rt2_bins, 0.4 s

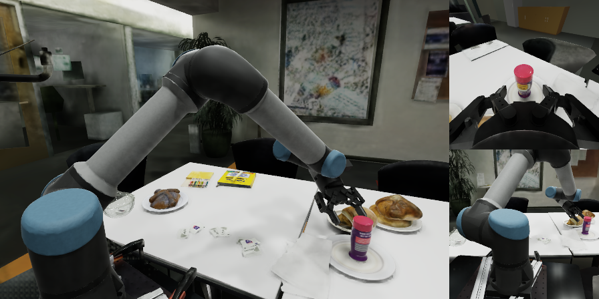R 580 -373 100, -52 -64 -57, -78 63 1, 85. Camera -164 -453 512, 79 55 -28, 57 -82 -2

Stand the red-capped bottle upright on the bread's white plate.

0 138 140 138 128 128 128 0
